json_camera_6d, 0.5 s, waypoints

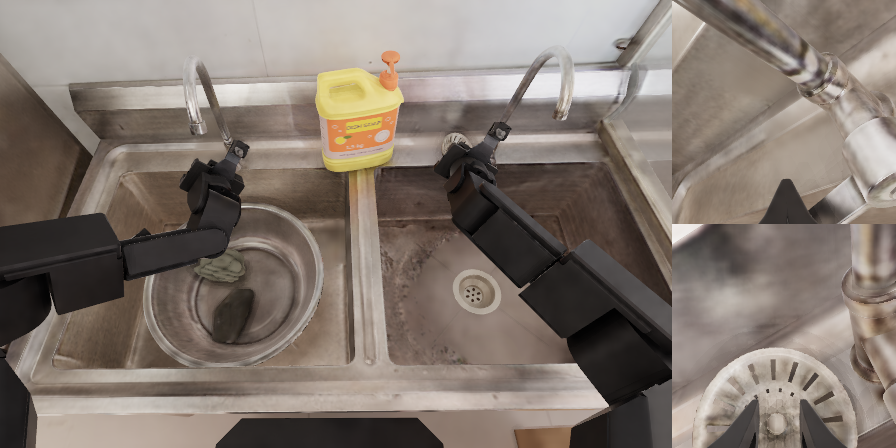R 260 -153 759, 16 -58 80, 88 46 15, 20. L -259 -123 748, -32 -59 75, 71 37 59, 0. Camera 836, -2 -50 -87
{"right": {"position": [0.260, -0.153, 0.759], "rotation": [0.454, -0.677, -0.580, 0.876, 0.457, 0.154], "gripper": 0.020}, "left": {"position": [-0.259, -0.123, 0.748], "rotation": [0.626, -0.719, -0.302, 0.713, 0.371, 0.595], "gripper": 0.000}}

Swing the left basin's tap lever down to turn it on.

{"right": {"position": [0.255, -0.153, 0.767], "rotation": [0.489, -0.708, -0.509, 0.864, 0.473, 0.171], "gripper": 0.022}, "left": {"position": [-0.260, -0.123, 0.748], "rotation": [0.622, -0.722, -0.303, 0.714, 0.363, 0.599], "gripper": 0.000}}
